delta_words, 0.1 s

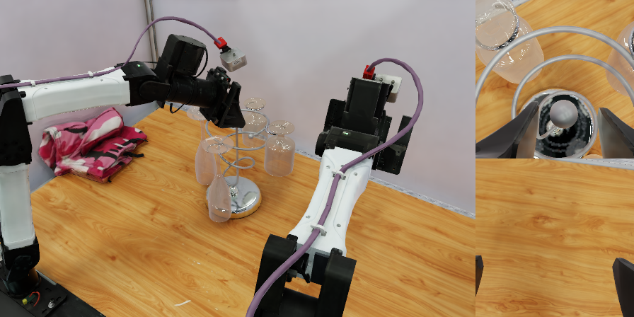R 241 517 680, 39 44 81, 90 0 -44, 93. L -2 546 847, 80 43 42, 46 1 -89, 40. Camera 820, 0 62 78, 100 0 0

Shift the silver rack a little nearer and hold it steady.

R right 0 L right 1 down 13 away 4 ccw 2 close 1
